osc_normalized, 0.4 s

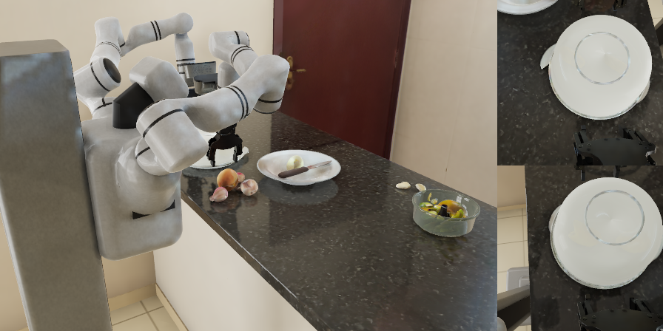R 282 115 40, 2 20 -98, 100 -10 0, 62. L 304 354 43, -1 -21 -98, -100 7 -1, 61. Camera -260 -919 523, 47 79 -40, 86 -51 0

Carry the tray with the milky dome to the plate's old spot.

[0.002, 0.044, -0.097, 0.000, 0.000, 0.000, -0.99, 0.001, -0.043, -0.099, 0.000, 0.000, 0.000, -1.00]
